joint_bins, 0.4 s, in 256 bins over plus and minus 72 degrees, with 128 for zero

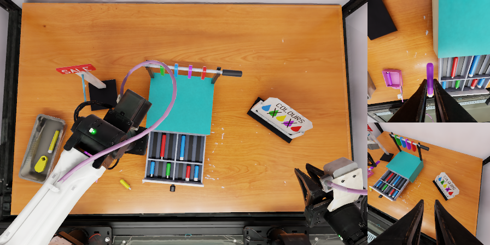R joints 1 51 66 -63 -14 -14, 235 -262 282, 65 25 -72, 35 -94 0, 18. L joints -32 107 91 -73 1 -23, 303 121 129, 0 -3 -100, -14 -99 3, 10. Camera 298 -3 755, 8 -2 -100, 0 -100 2

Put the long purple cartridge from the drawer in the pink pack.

128 128 128 128 128 128 51 153 97 86 145 128 159 20
